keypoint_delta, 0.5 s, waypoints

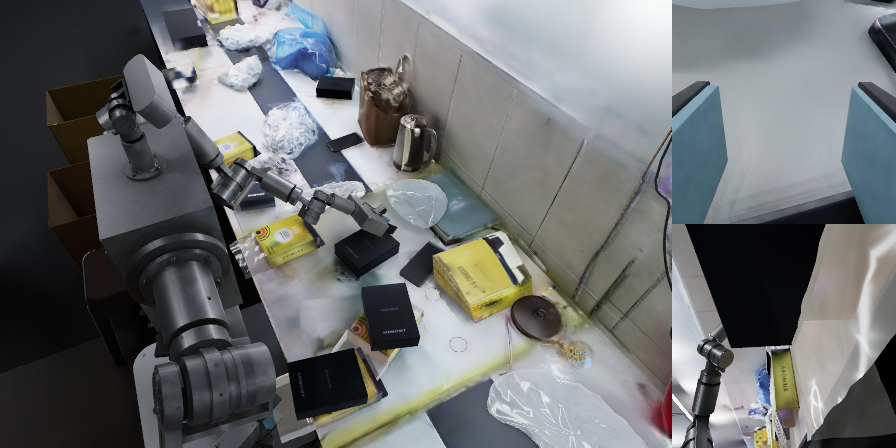R -150 1027 363, 58 11 81, -6 99 -9, 81. L 167 1051 959, 75 64 16, 37 -22 -90, 40. Camera 1106, 0 74 68, 100 1 0

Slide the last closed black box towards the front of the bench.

R456524608471504522471512513 L458490463489514482483522487
